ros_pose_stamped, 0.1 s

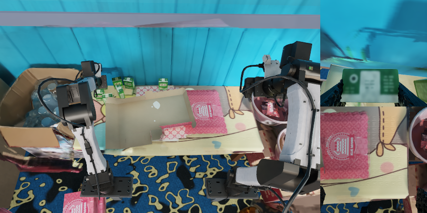R 277 -310 318, 47 -1 -88, -3 -100 0, 94. L 533 376 62, 67 8 -73, 12 -99 -1, 49. Camera -147 49 854, 55 -1 -83, 1 -100 1
right_pose: {position: {x: 0.2773, y: -0.3101, z: 0.3181}, orientation: {x: 0.969, y: -0.012, z: 0.245, w: 0.004}}
right_gripper: {position: 0.0940}
left_pose: {position: {x: 0.5335, y: 0.3764, z: 0.0619}, orientation: {x: -0.930, y: -0.053, z: -0.364, w: 0.024}}
left_gripper: {position: 0.0487}

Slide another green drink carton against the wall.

right_pose: {position: {x: 0.2773, y: -0.3100, z: 0.3182}, orientation: {x: 0.969, y: -0.012, z: 0.245, w: 0.004}}
left_pose: {position: {x: 0.5384, y: 0.3744, z: 0.0628}, orientation: {x: -0.926, y: -0.050, z: -0.373, w: 0.022}}
left_gripper: {position: 0.0424}
